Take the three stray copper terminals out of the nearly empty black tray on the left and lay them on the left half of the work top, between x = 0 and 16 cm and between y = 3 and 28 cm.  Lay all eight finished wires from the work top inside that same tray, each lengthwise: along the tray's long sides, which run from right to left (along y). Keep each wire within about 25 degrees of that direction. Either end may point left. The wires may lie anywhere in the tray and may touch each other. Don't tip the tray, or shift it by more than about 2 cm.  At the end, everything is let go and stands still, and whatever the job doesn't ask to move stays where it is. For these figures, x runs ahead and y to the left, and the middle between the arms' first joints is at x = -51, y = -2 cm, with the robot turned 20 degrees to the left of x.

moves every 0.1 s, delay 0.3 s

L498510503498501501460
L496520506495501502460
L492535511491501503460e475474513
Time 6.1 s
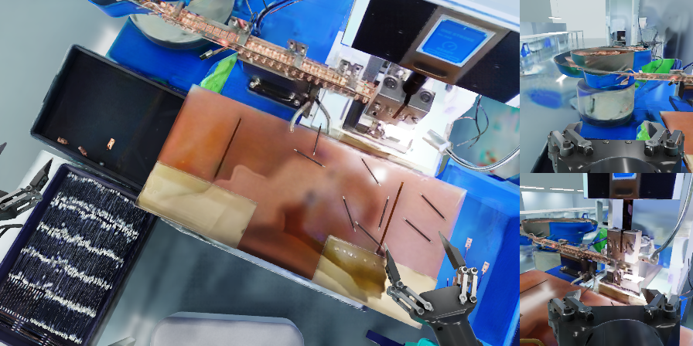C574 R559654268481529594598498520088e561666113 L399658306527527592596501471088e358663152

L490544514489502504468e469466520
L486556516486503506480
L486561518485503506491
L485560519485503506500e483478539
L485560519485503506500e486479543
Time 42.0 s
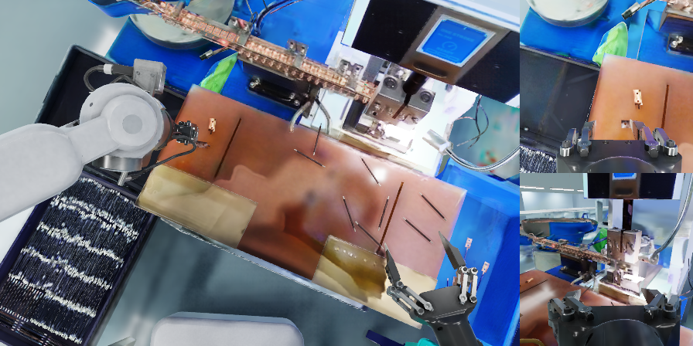C574 R559654268481529594598498520088e561666113 L457682323503593536599502486052e387582243

L431508512506489503500e468515480
L433515510507489502500
L435525507507489502500
L436534504506489503500
L441544501506489503500
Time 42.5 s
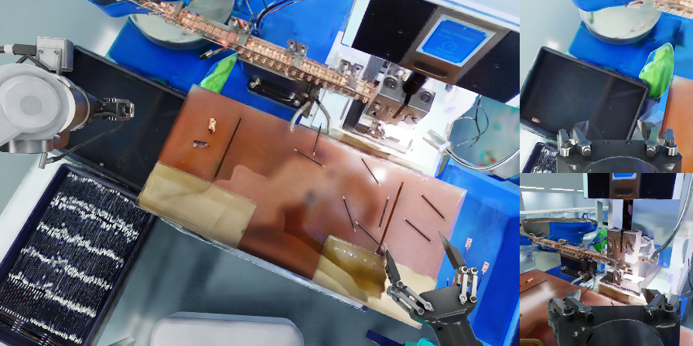C574 R559654268481529594598498520088e561666113 L419678334495589546600505501072e369586233

L443549500507488503500
L446554497506488503500
L448557496506489503500
L449558496506489504500e495538497
L448560495506488504500e498541498
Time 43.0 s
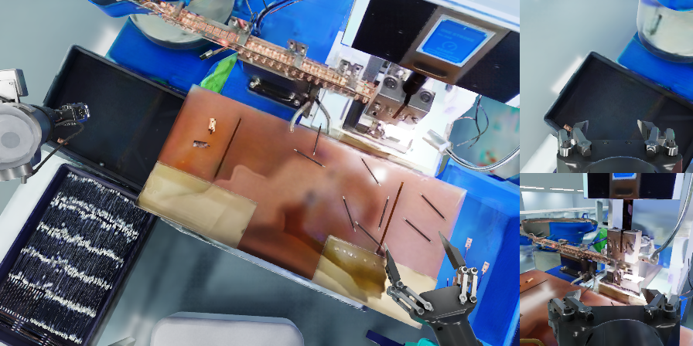C574 R559654268481529594598498520088e561666113 L390696339481581556597507523072e360596228

L451560496507487503500
L451558497507488503500
L456560497506489503500
L456562496506489504500
L465562496504493503500e519552502
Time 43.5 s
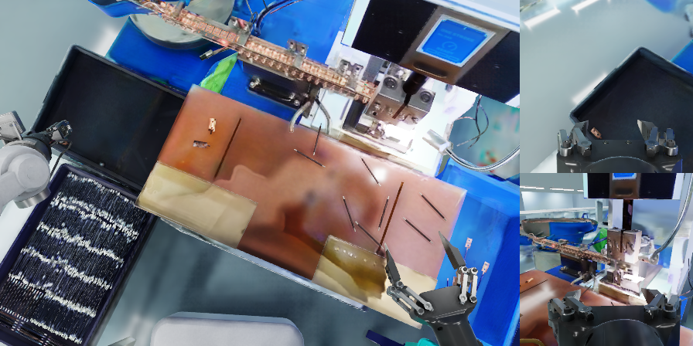C574 R559654268481529594598498520088e561666113 L368720340467572561591507542072e360612228

L471561496501496502500e521552499
L478551496
L486541496
L493528498
L495520497
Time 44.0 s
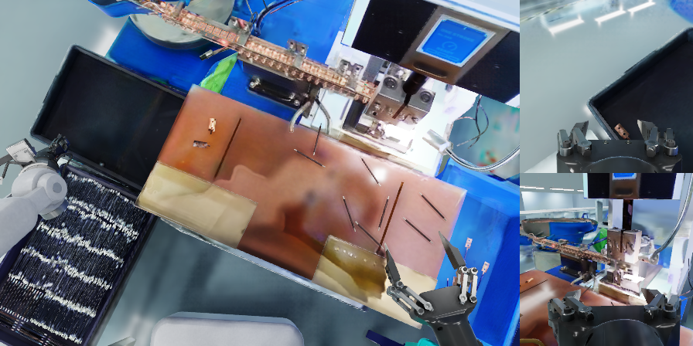C574 R559654268481529594598498520088e561666113 L351749341457565562585506553072e369633230

L497509498
L499504498
L500502499
L500502499
L501502498
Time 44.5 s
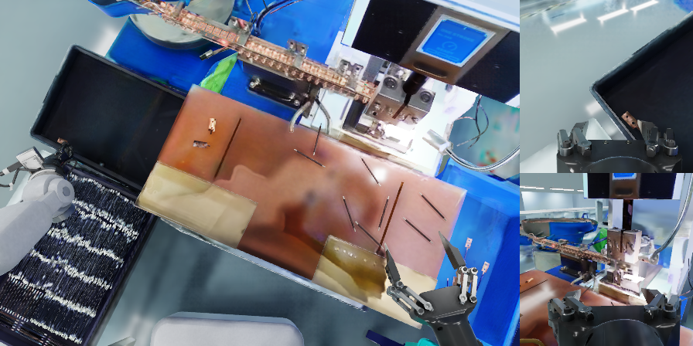C574 R559654268481529594598498520088e561666113 L349759341456565562584506554072e376643231

L501502498
L501502498
hold
hold
hold
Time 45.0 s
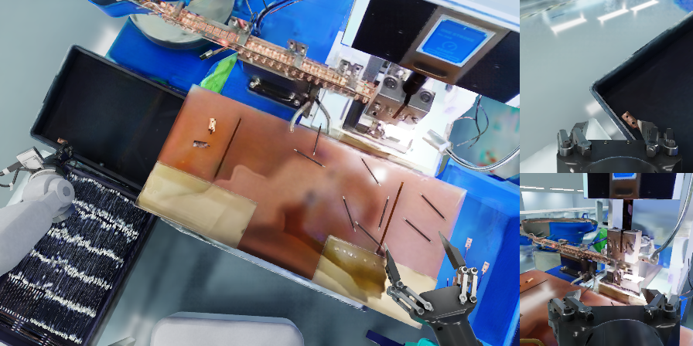C574 R559654268481529594598498520088e561666113 L349759341456565561584507554072e376643231

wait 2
L492502503
L485505507
L481505508
L482504508
L485503506
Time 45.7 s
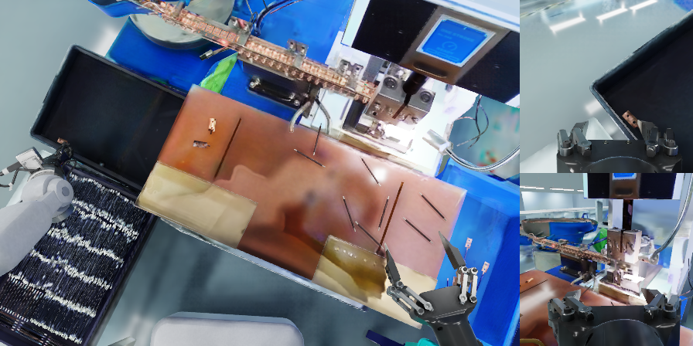C574 R559654268481529594598498520088e561666113 L347761342456566562585506553072e378644231

L487503504
L491502503
L494501502
L497501502
L499503502
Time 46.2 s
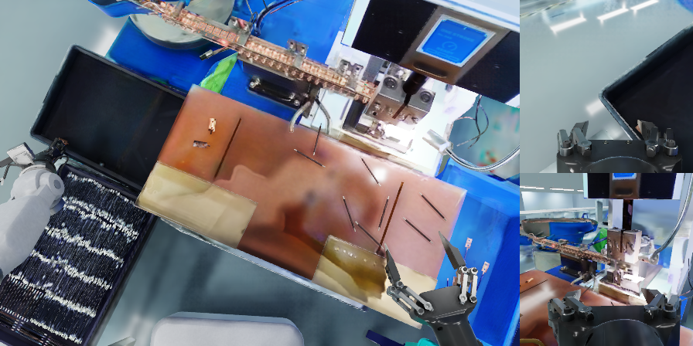C574 R559654268481529594598498520088e561666113 L340763344456565561584507553072e384650232

L501504502
L501504501
hold
L500502499
L500500500
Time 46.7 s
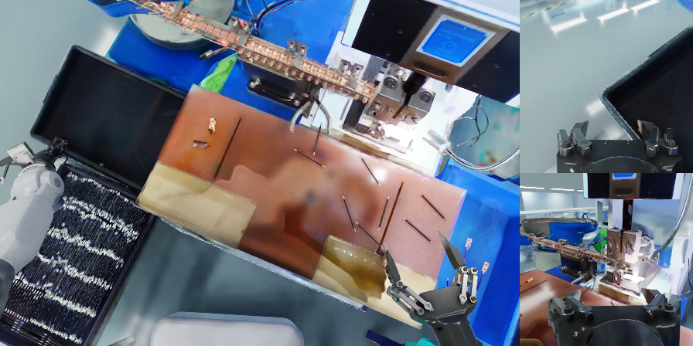C574 R559654268481529594598498520088e561666113 L340764345456565562584507553072e388653232

hold
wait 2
L504500499498502504500
L507499498496503508500
L511498499494505508500
L512498500493507507500
